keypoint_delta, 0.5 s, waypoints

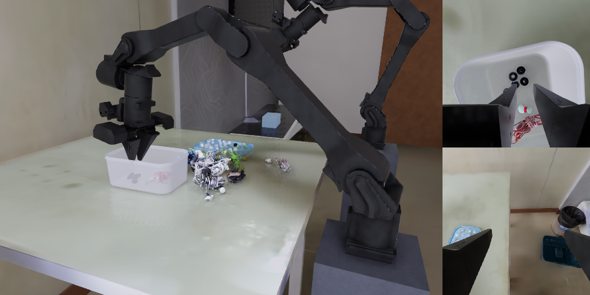R 162 -2 1143, -69 65 33, 43 0 90, 86. L -194 225 704, -13 99 9, 54 -1 84, 19. Camera 280, 0 28 96, 100 0 0

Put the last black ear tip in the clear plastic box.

R500500500 L506444497497499497502500504
